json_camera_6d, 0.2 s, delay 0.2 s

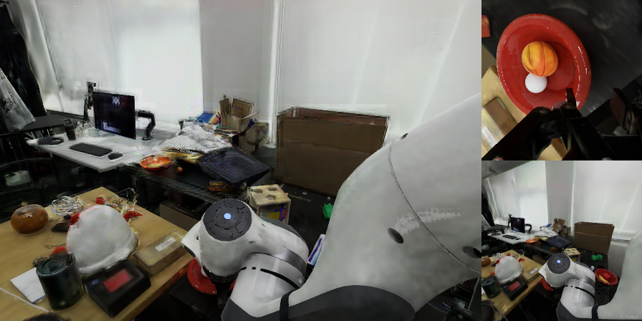R -49 308 591, -9 66 75, 15 75 -64, 40. Camera 620, 1 -93 -37
{"arm": {"position": [-0.049, 0.308, 0.591], "rotation": [0.985, -0.055, 0.162, 0.148, 0.750, -0.645], "gripper": 0.040}}

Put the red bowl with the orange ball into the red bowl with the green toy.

{"arm": {"position": [-0.064, 0.350, 0.642], "rotation": [0.984, -0.054, 0.173, 0.153, 0.757, -0.635], "gripper": 0.040}}
